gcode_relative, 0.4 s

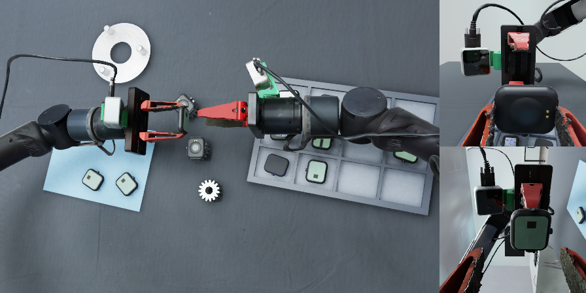R 444 -62 195, 3 100 0, 1 0 -100, 53. L 448 -2 181, -3 -99 13, -100 3 0, 43. Camera 298 -215 852, 15 21 -97, 0 -98 -21

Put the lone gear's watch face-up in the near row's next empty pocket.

T1 G91 G1 X0.0 Y-0.2 Z-0.2 A0.0 B0.0 C0.0 S54.2
T2 G91 G1 X0.4 Y-0.5 Z0.3 A0.0 B-0.2 C0.0 S29.4
